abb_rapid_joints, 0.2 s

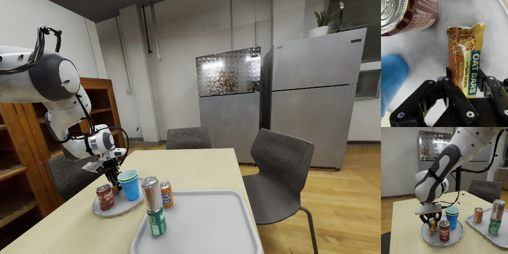R joints 23 57 6 -86 -16 135 51, 593 311 27, -4 -13 -99, 24 96 -13, 38. Camera 87 -302 482, 92 30 -24, 29 -95 -10
MoveAbsJ [23.5,56.5,6.3,-85.7,-16.0,134.9,51.4], vmax, fine, tool0;
g_MoveTo 38.3;

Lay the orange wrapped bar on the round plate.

MoveAbsJ [23.6,56.9,6.1,-85.2,-16.9,134.9,52.9], vmax, fine, tool0;
g_MoveTo 0.0;
